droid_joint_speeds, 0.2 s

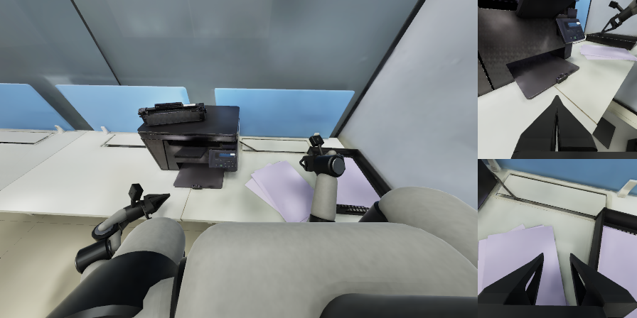R joints 20 -3 5 -146 -72 69 -80, 494 -257 104, 68 13 -72, 21 -98 1, 45. L joints 47 23 54 -122 28 2 -82, 336 352 67, 70 -67 -26, -69 -72 1, 0. Torso joints 583. Base. Camera 61 60 564, 70 0 -71, 0 -100 0

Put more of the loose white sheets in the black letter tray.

[0.00, -0.01, -0.02, 0.00, -0.02, 0.02, -0.02, 0.49, 0.00, 0.00, 0.00, 0.00, 0.00, 0.00, 0.00, 1.00, 0.000, 0.000, 0.000, 0.00]
